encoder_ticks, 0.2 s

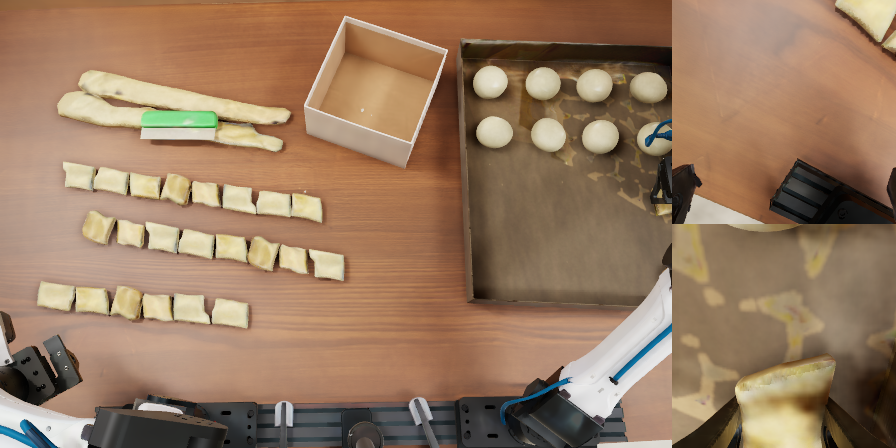R joints -38 134 106 -62 0 -38, 348 -530 20, -1 1 -100, -3 -100 -1, 37. L joints 77 66 49 -66 8 46, 67 433 128, 17 8 -98, 50 -87 1, 94. Camera 38 27 919, 29 0 -96, -2 -100 -1
1613,3576,3253,1346,2050,1621,37,2921,2798,2607,1300,2138,2575,94

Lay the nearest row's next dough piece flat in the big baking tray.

1612,3575,3253,1347,2052,1623,37,2921,2798,2607,1300,2138,2575,94
